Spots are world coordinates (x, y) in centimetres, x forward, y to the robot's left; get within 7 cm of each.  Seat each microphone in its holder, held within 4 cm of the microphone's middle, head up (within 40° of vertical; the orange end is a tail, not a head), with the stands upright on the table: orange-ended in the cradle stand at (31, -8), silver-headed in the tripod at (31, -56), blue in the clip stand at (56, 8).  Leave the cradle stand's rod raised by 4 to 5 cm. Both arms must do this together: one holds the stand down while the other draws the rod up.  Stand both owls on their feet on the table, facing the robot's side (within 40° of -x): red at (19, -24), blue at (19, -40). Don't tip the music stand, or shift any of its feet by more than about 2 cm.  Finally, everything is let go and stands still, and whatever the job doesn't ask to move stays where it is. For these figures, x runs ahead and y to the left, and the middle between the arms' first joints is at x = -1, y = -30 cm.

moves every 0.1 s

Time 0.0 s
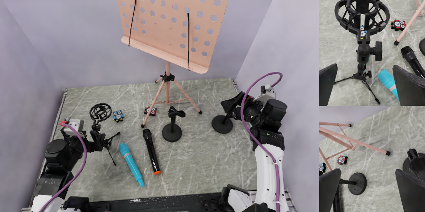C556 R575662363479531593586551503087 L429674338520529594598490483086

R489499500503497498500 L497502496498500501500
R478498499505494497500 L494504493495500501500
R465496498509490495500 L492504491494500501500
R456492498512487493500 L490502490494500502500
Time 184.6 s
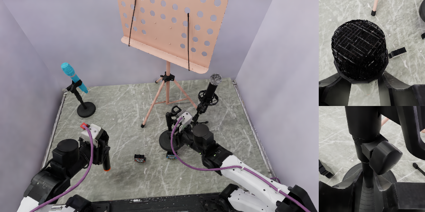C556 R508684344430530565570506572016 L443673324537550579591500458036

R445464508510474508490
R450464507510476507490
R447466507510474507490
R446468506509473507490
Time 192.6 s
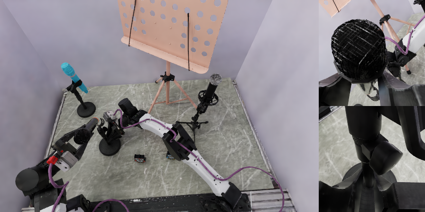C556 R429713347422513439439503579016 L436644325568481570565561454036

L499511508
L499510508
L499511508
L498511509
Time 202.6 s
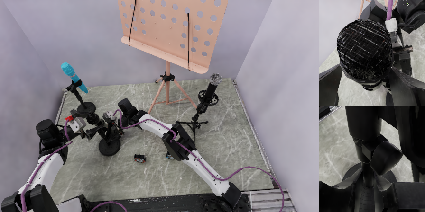C556 R428713346422513439439503579016 L428677356574509566560536428070

L499492493502504500500
L493492488502504500500
L489492485502504500500
L486491482502503500500
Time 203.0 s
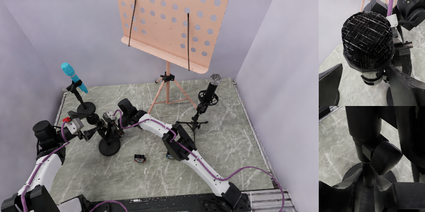C556 R428713346422513439439503579016 L425677355574509567560536429070

L488490482502504500500
L491490482502504500500
L493490484502505500500
L494489486503505500500
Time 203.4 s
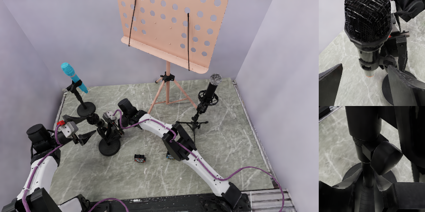C556 R428713346422513439439503579016 L420680351573512568562531428070

L495481486507505501500
L495474486510505502500
L498471485509501503500
L503469483508498504500
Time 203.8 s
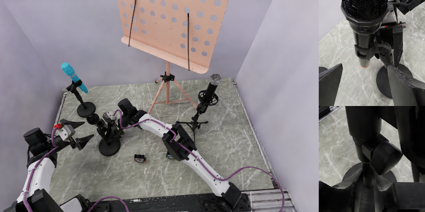C556 R428713346422513439439503579016 L418682347571514569564527428070

L510470483507492504495
L513477485504485502495
L515483488502481498494
L514480495504479496500
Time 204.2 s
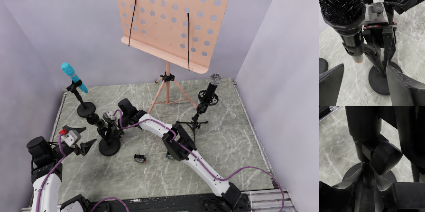C556 R428713346422513439439503579016 L423682340561518577573525436065

L509476500507478494500
L506474503508477493500
L504472504510477492500
L503470505511477491500
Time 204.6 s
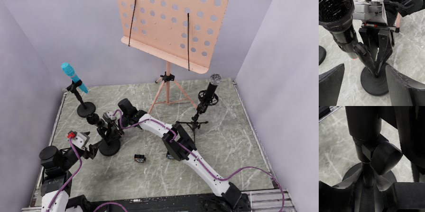C556 R428713346422513439439503579016 L427685338546519587585521451064

L502472505512477490494
L500471505513477489494
L499468506514477488494
L497465506515477487500
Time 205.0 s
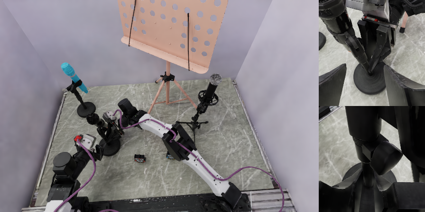C556 R428713346422513439439503579016 L430689337530520593593515467058

L496463507516477486500
L496461507517477485500
L496460507517478484500
L496458507518479483500
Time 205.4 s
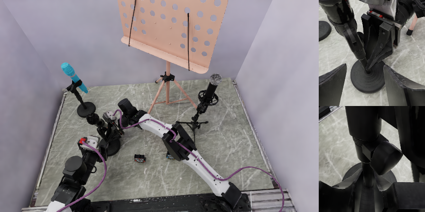C556 R428713346422513439439503579016 L432692336515519597598512483058

L495461507517479484495
L496465507515480484495
L496468506514483485500
L496468506514485485500
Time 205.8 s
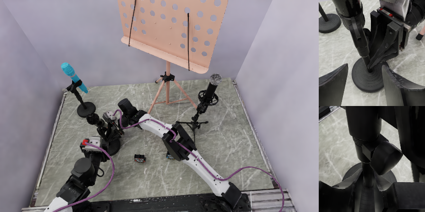C556 R428713346422513439439503579016 L431694336499519598599510499053

L497467506515487485500
L500468506515489486500
L503469505514491486500
L504470505514492486500
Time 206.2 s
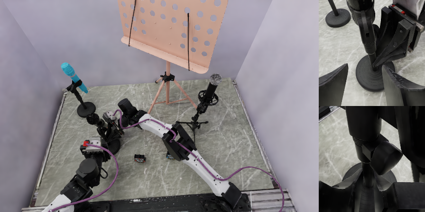C556 R428713346422513439439503579016 L429696336488518598599510510053

L504467506514494486500
L505466507514497486500
L506466507514499487500
L508466507514500487500
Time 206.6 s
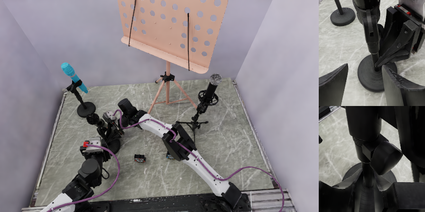C556 R428713346422513439439503579016 L428696336483517597598510515053

L509466507513501487500
L509467507513501487500
L509469506512502488500
L509471506511502490500
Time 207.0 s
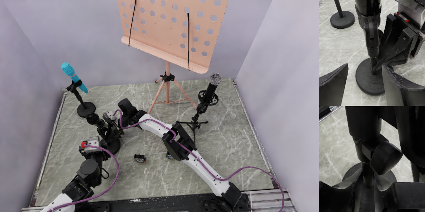C556 R428713346422513439439503579016 L428693336483513598599504516053

L508475505509502492500
L507481504506502495500
L504487503504501497500
L502493501
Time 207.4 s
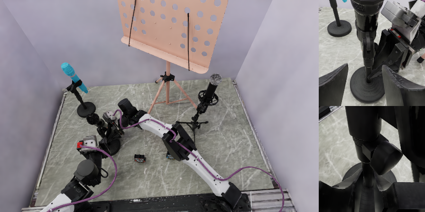C556 R428713346422513439439503579016 L429687337484507599599497516053

hold
L501502500
L500502500
L500502500
L500502500
L500502500
L500502500
L500502500
L500502500
L500502500
L500502500
L500502500
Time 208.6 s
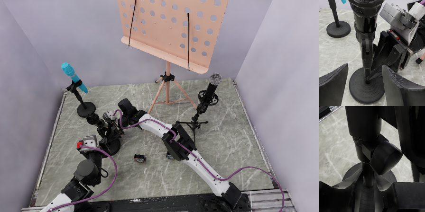C556 R428713346422513439439503579016 L430687337485507599599497516053

hold
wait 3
L499501504
L498501509
L498501514
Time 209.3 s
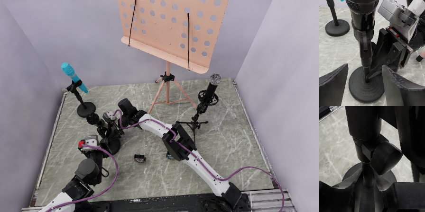C556 R428713346422513439439503579016 L430689338486509599599498515053

L497498517
L497493518503499498500
L498490519505500498500
L499488519506500497500
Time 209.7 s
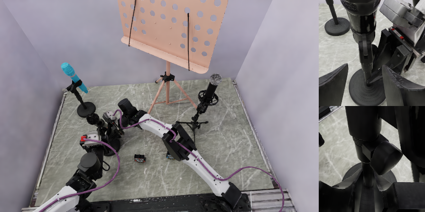C556 R428713346422513439439503579016 L429691343485512598599500516053

L498488518506500498500
L498487515506500498500
L498486513506500498500
L497487512506500498500
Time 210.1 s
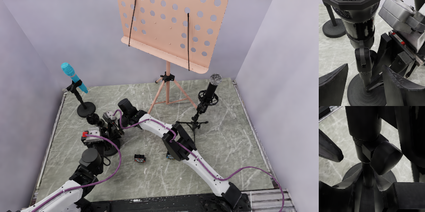C556 R428713346422513439439503579016 L429692347485512598599500515053

L497487512506500498500
L496489512505500498500
L497489509505500498500
L497488506505500498500
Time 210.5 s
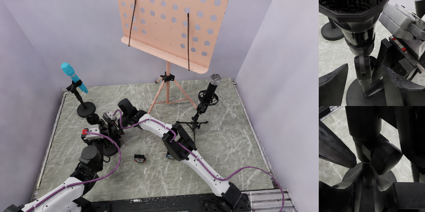C556 R428713346422513439439503579016 L429692350486511598599499515053

L497489503505499498492
L497490503504499499492
L496490502504499499494
L496491502504499499500
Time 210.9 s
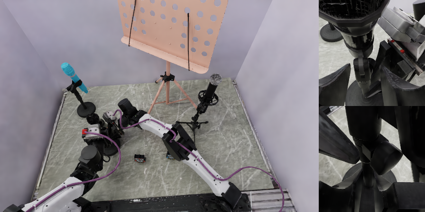C556 R428713346422513439439503579016 L429691350486510598599499514045

L496492502503499499500
L497493501
L499496500502499499460
L500497500501500500460
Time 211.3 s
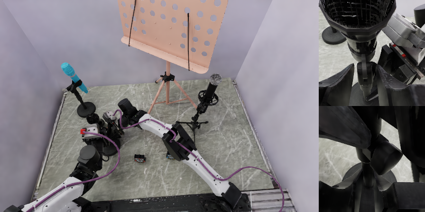C556 R428713346422513439439503579016 L428689351485508599599498515030

L500499500501500500466
L500499500500500500474
L500499500500499500474
L500499500500499500474
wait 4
R502515500497502496490 L499493501503499499490
R504530499495504492490 L499487502505499498490
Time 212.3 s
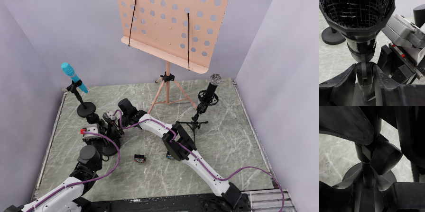C556 R428713346422513439439503579016 L428689351485508599599498515026

R506540499493505489490 L499472504511499495490
R507549498492506486490 L500456506516499492490
R508550498492506486490 L501456506516499492490
R508554498491506484490 L501445506520499490490
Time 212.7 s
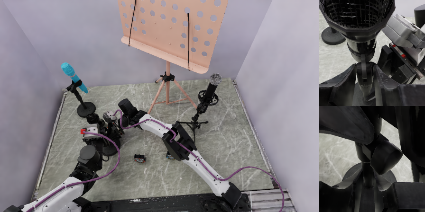C556 R428713346421512439439503579016 L428689351486508599599498515026

R509557498491506484490 L501436506524499488490
R509557498491506484490 L501434506524499488490
R509557498491506484490 L500430506526498488490
R509557497491506484490 L500425506527498487490
R509557497491506484490 L500425506527498487490
R509557497491506484490 L500425506527498487490
R509557497491506484490 L500425506527498487490
R509557497491506484490 L500425506527498487490
R509557498491506484490 L499425506527498487490
R509557498491506484490 L499425506527498487490
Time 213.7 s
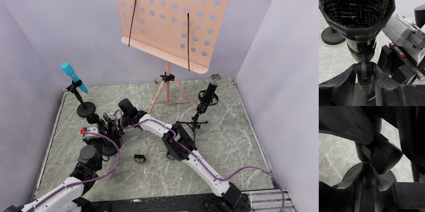C556 R428713346421512439439503579016 L428689351486508599599498515026

R509557498491506484490 L500426506527498487490
R509557497491506484490 L500428506527499487490
R509557497491506484490 L500437505524499488490
R509557497491506483490 L500445505521499489490
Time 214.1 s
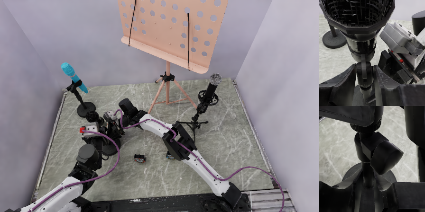C556 R429713347421512440439502580016 L429685351486506599599498515026

R509557498491506483490 L500455504518499490490
R509557497490506483490 L500463503516499491490
R509557497490506484490 L500468503515499491490
R509558497490506484490 L500471503514499492490
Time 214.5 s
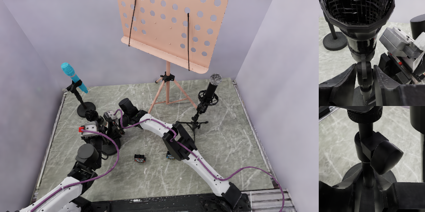C556 R429713347421512440440503580016 L429684351486505599599498515026

R509558497490506484490 L500474503513499492490
R509557497491506484490 L500476502512499493490
R509557497490506484490 L500476503512499493490
R509557497490506484490 L500476503512499493490
R509557497490506484490 L500476503512499493490
R509557497491506484490 L500476503512499493490
R509557497491506484490 L500476503512499493490
R509557497490506484490 L500476503512500493490
R509557497490506484490 L500476502512500493490
R509557497491506484490 L500477502512500493490
R509557497491506484490 L500472503512500493490
R509557497491506484490 L500468503512500493490
R509557497491506484490 L500464503512500493490
R509557497491506484490 L500459503512500493490
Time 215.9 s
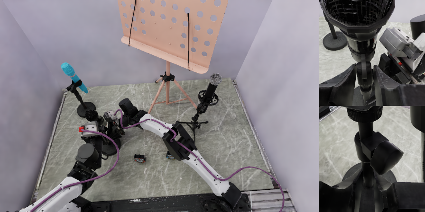C556 R429713347421512440439503580016 L429683351485506599599498515026

R509557497491506484490 L500456503513500493490
R508557497491506484490 L500453503513500493490
R508557497491506484490 L500457503513500493490
R509557497491506484490 L500460503513500493490
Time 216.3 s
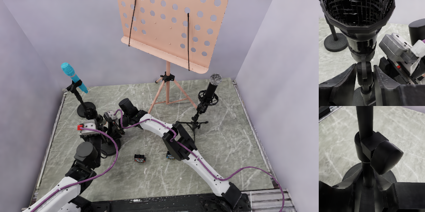C556 R429713347421512439439503579016 L429680351485506599599498515026

R508557498491506484490 L500463503513500493490
R508557498491506484490 L500465503514500493490
R508557497491506484490 L500465503514500493490
R508557498491506484490 L500465503514500493490
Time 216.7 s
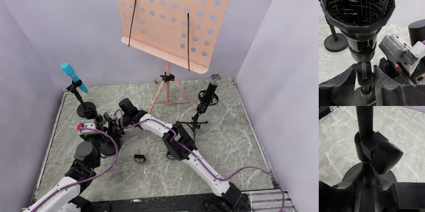C556 R429713347421512439439503579016 L429680351485506599599497515026

R508557498491506484490 L500466503513500493490
R508557498491506484490 L500467503513500493490
R508557498491506484490 L501469503513500493490
R508557497491506484490 L501472504513500493490
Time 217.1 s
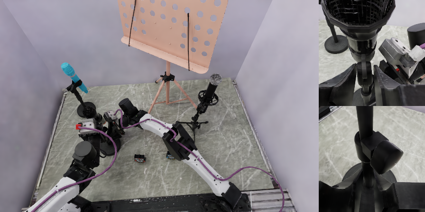C556 R429713347421512440439503579016 L428678351485505599599497515026

R508557498491506484490 L501474504512500494490
R508557497491506484490 L501474503512500494490
R508557498491506484490 L502487503508501496490
R508557497491506484490 L504500502503502499490
R508557497491506484490 L504512500498502501490
R508557497491506484490 L505525498493503504490
R508557497491506484490 L505537495488504507490
R508557497491506484490 L505550492484505509490
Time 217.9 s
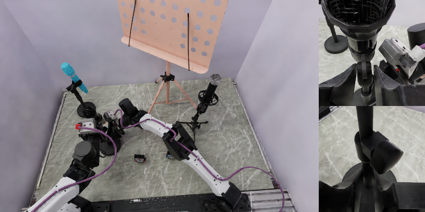C556 R429713347421512440439503580016 L428678351486505599599497515026

R508557497491506484490 L505549492484505509490
R509557498491506484490 L505549492485505509490
R508557497491506484490 L505549492485505509490
R508557497491506484490 L505549492485505509490
R506542500493505488490 L505549492485505509490
R503528502495504492490 L505548492485505509490
R503525502496504492490 L504548492485504508490
R501511504498503495490 L503543493486504507526
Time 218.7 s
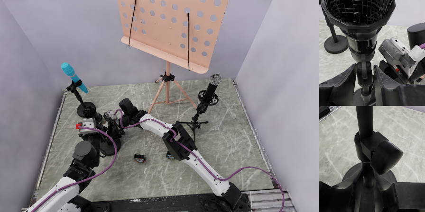C556 R429713347421512440440503580016 L429678352486505599599497514026

R499497504500502499490 L502537493488503506526
R499494505 L502534493489503506524
R498495503500502499535 L499531493490501505500
R498496503500502500535 L498527493491500505500
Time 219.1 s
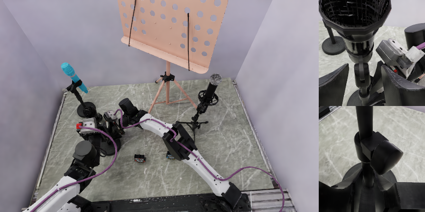C556 R429713347421512440440503580032 L429678352487504599599496513051

R498497502500501500532 L498527487491500505500
R498497502 L499527481490500505500
R504496505 L499529475490500506500
R509495509 L499535471487499507500
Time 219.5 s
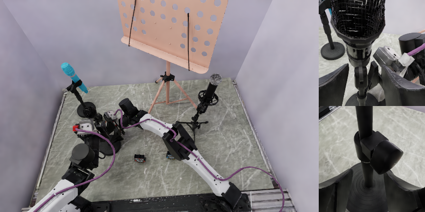C556 R429713347421512440440503580049 L431672349489498599599492511051

R514494512 L497542471485498508500
R518493515 L495545472484497509500
R522491519 L493539472485496509500
R523488521 L493532473486496508500
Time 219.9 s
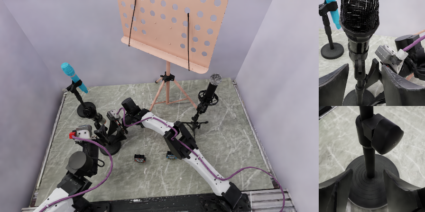C556 R433715349421513440440505580049 L432668343489495599599490511051

R519485516503502500500 L493524474486496508500
R514486510503502499500 L492519477486496508500
R510490504502502497500 L492519483486496509500
R510484500503502498500 L493527489486496510500
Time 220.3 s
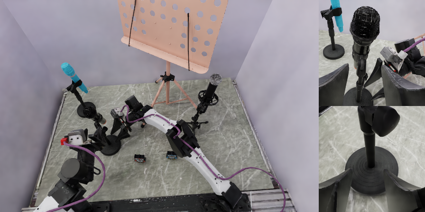C556 R437715351421514440440506580049 L431661336487493599598485512051

R512478499504502499500 L494536494485497511500
R513474500504503499500 L496540496485498511500
R512473502505503500500 L498538496486499511500
R509478505505504500500 L498536496487499510500
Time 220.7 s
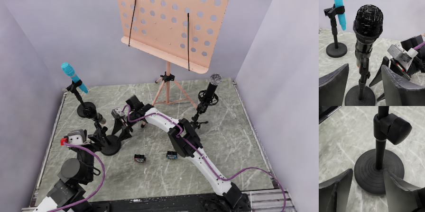C556 R440710349422515440440506580049 L430662336485495599598487514051

R508485505503503501500 L498535497487499510500
R508489505502502501500 L498533497488499510500
R506487505502501503500 L499531497489500509500
R506483504501500504500 L499527498490500508500
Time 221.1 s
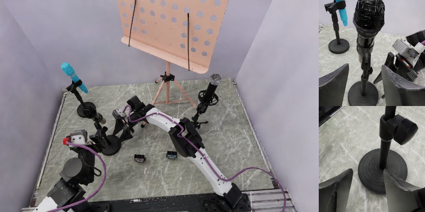C556 R441710348422515440440507580049 L430666335485499599598491515051

R506482503501499505500 L499523498492500506500
R505480504502499505500 L499517499494500505500
R504480505502500505500 L499510500496500503500
R504481506502500504500 L500504500
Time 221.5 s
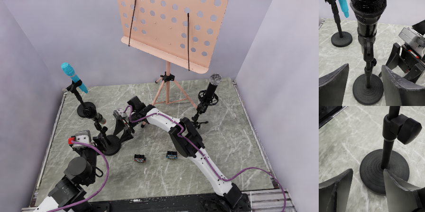C556 R442710347422514439439506579049 L430671335485505599599497515051

R504482506502501504500
R503481507502501503500 L501497500
R503483507502501503500 L500496501
R502487504 L500496501
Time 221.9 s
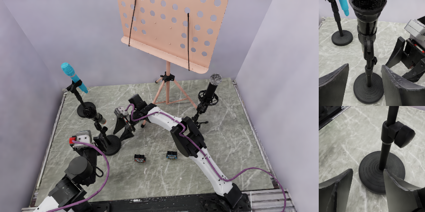C556 R443706348421513440440503580049 L430672335485506599599497515051

R500494501 L500496501
L501496500
R498502499 L501496500
R499503499 L501496500
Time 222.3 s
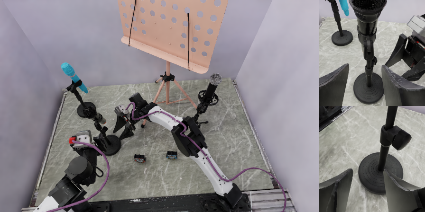C556 R443705349421512440440502580049 L430672335485506599599497515051

R499502499 L500496500
R499502499 L500496500
R499502499 L500496500
R499502499 L500496500
R499502499 L500496500
R499502499 L500497500
R499502499 L500497500
R499502500 L500497500
R499502500 L500498500
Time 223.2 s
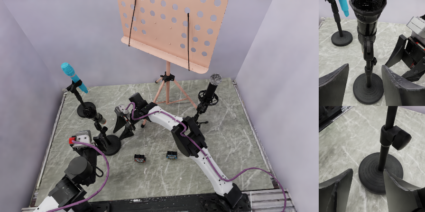C556 R443705349421512440440502580049 L430671335485506599599497515051

R499502500 L500498500
R500503500 L500498500
R500504500
R500504500
R500503500
R500503500
R500503500
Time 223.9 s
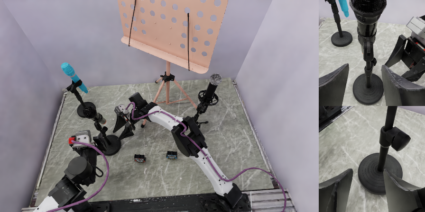C556 R443704349421512440440502580049 L430671335485505599599496515051

R500503500
R500503500
R500503500
R500503500
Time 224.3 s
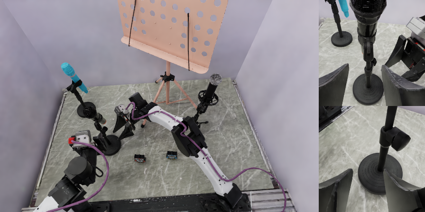C556 R443704349421512440440502580049 L430671335485505599599496515051

R500503500
R500503501
R500503500
R500503500
